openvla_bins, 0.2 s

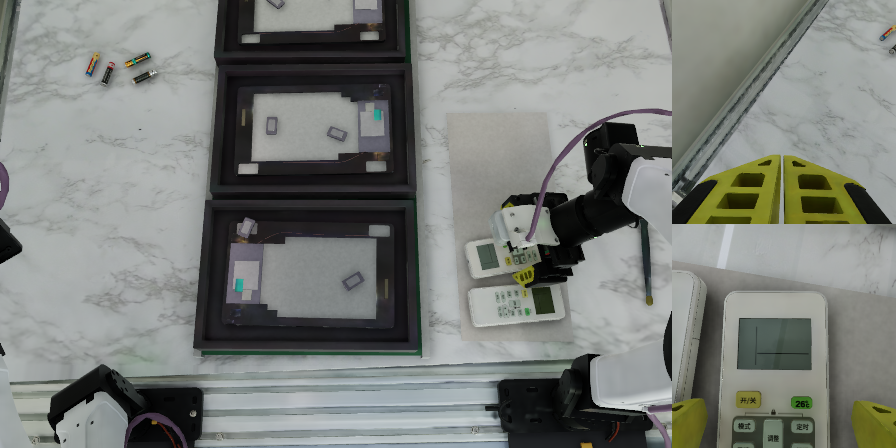R 256 37 853, -50 36 79, -18 -93 30, 72. L -434 -5 697, -39 -41 82, 84 -52 14, 0. Camera 856, -3 -30 -95

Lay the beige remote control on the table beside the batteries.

127 128 128 128 127 129 116 128 128 128 128 128 128 0
